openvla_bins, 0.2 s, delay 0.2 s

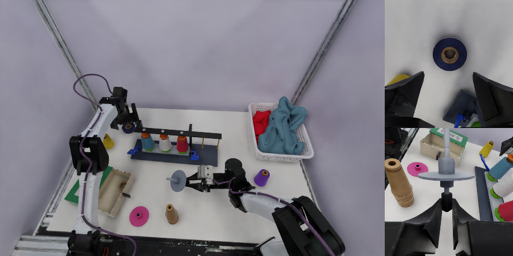R -20 211 742, -99 3 11, 2 -91 41, 18. L -353 -19 1025, -18 19 97, 94 -26 23, 91. Camera 849, 0 -63 -77

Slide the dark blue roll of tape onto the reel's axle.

128 128 128 128 128 128 0 128 128 128 128 128 128 255
